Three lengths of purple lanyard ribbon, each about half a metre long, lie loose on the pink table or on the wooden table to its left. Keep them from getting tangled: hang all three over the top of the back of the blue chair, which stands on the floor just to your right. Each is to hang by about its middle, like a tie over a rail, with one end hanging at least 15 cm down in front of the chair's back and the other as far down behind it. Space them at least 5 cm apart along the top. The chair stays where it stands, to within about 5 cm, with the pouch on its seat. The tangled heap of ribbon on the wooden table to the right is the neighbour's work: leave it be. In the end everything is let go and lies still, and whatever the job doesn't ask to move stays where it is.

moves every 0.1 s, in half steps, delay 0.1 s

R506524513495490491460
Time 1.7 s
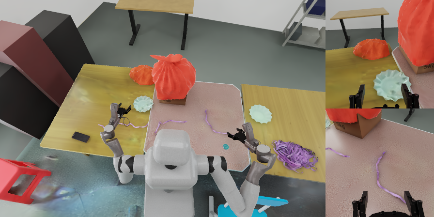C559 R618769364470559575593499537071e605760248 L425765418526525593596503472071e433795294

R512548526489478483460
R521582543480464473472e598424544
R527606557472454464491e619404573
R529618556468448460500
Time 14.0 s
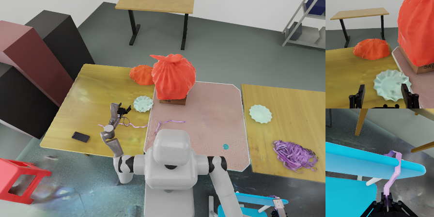C559 R687830246531584545593464503003e592751235 L425765418526525593596503472071e433795294

hold
hold
hold
hold
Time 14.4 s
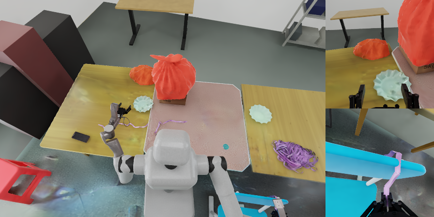C559 R687830246531584545593464503003e592751235 L425765418526525593596503472071e433795294

R500500500500500500527
R500500500500500500527
R500500500500500500520
hold
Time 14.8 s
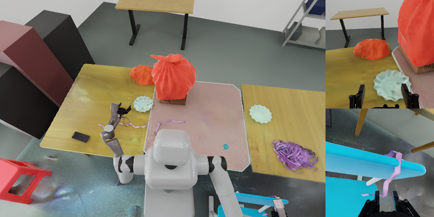C559 R687830246531584545593464503026e592751235 L425765418526525593596503472071e433795294

hold
hold
hold
hold
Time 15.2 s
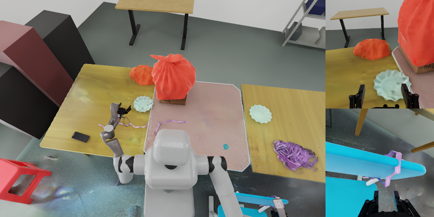C559 R687830246531584545593464503028e592750235 L425765418526525593596503472071e433795294

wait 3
R500470498500502498500
R501440496501502494500
R501396492500502490500
R498372488500502488500
R477378522504494487500
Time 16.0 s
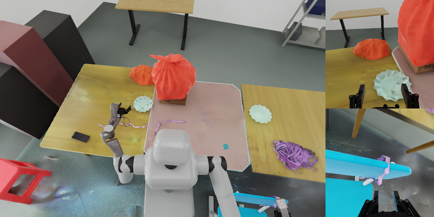C559 R687815246535582545592460501028e586746231 L425765418526525593596503472071e433795294

R454398556506486489500
R435432587509480495500
R426454600512478498500
R421474607512476500500
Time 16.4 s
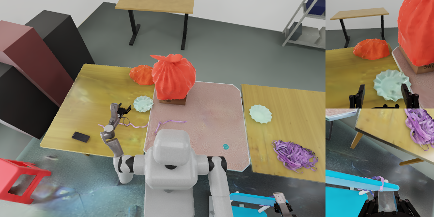C559 R677798260534577554589455509028e574741227 L425765418526525593596503472071e433795294

R422482609512476500500
R420492613512476502500
R420496613513476504500
R420500613513476504500
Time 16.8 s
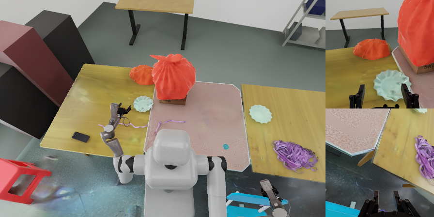C559 R661794283523572566586454520028e566743227 L425765418526525593596503472071e433795294

R418502614513476504500
R418502614513476504500e492500501
R420502613512476502500e502496500
R416504610511474504500
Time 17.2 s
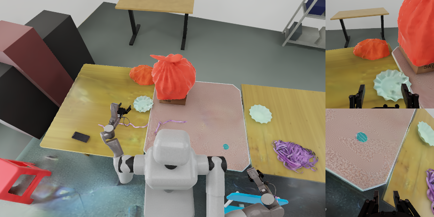C559 R645795306509565575583453530028e564746228 L425765418526525593596503472071e433795294

R416502612509474505500
R416500614509474505500
R414500614510472502500
R414500612510472502500e550514508
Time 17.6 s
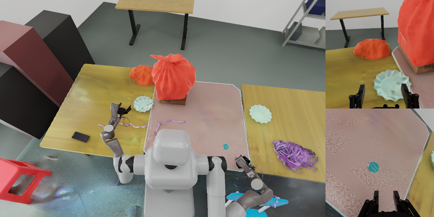C559 R628796329493561579578453543028e568749230 L425765418526525593596503472071e433795294

R412498613509472505500e562512511
R407500605505472505500
R407496607505472505500
R405494606503470506500
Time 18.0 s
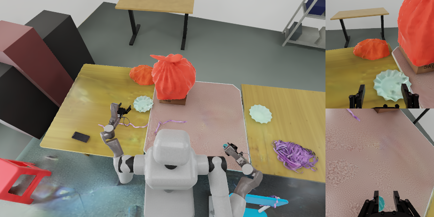C559 R611796351476557579570453554028e580754233 L425765418526525593596503472071e433795294

R403494604503468504500
R400492602500468502500
R398490599498468502500
R396488597498470502500
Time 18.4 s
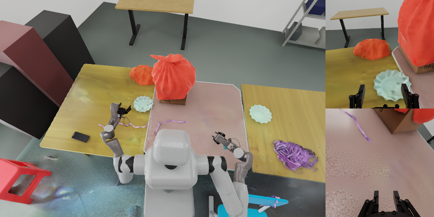C559 R591796371458557571558456569028e599762246 L425765418526525593596503472071e433795294

R397492595498474502500
R395492593496476503500
R395492591496478503500
R394490585496482501500
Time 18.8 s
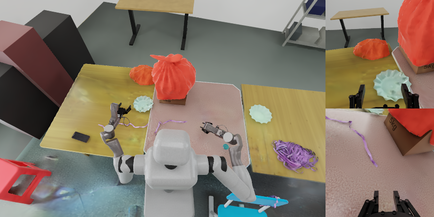C559 R570796390445558561546460579028e616767270 L425765418526525593596503472071e433795294

R395492579494486499500
R399494564493484491500
R405496553491480483500
R407498541490474475500
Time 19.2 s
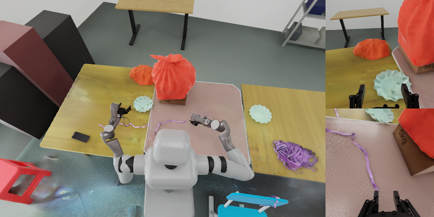C559 R549797404442564550535465587028e621770299 L425765418526525593596503472071e433795294

R408498534489472469500
R407500528489468465500
R407502525488464461500
R410506518485462458500e431432658
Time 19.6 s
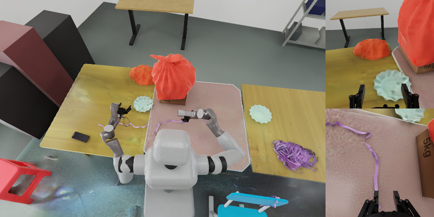C559 R532801408452582530507470595028e613767329 L425765418526525593596503472071e433795294

R411508516485462456500e420404652
R426506518489466455500
R429506515490468459500
R439506511490470463500
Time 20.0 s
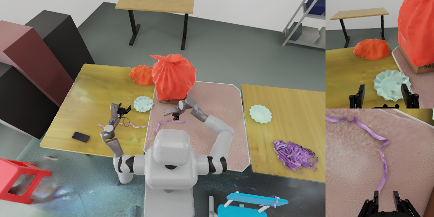C559 R515805410474596508474485595028e597751356 L425765418526525593596503472071e433795294

R448506514493472465500e383384567
R461502512494480473500e403412539
R476498516499488480500
R489500508500496490500
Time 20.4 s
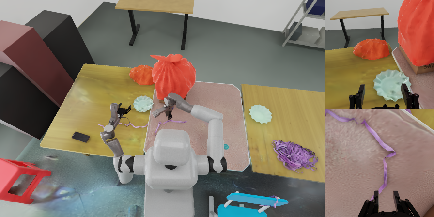C559 R505807411494600499456499590028e577732368 L425765418526525593596503472071e433795294

R494500499
hold
hold
hold
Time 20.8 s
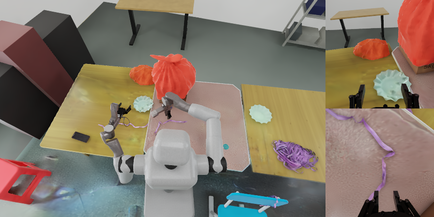C559 R504807412497600499455500589028e573731369 L425765418526525593596503472071e433795294

R500540500
R500580500
R501588494
R499574494
R499556496e486506500
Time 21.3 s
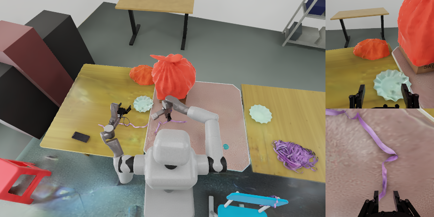C559 R504820412497600499456499590028e572736368 L425765418526525593596503472071e433795294

R499546496e488498502
R504524501
R500512500
R498510498
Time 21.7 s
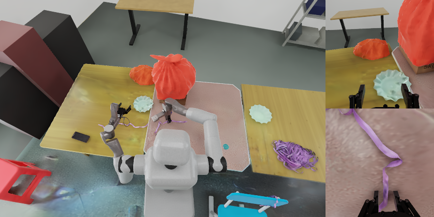C559 R505827412498600499456500590028e570737368 L425765418526525593596503472071e433795294

R498510498
R497506496e496488503
R497504496e496486503
hold
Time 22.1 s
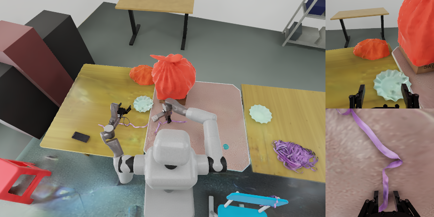C559 R505828412497600499456500590028e569736369 L425765418526525593596503472071e433795294

hold
hold
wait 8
R498504498498498500489
R498506498498498500489
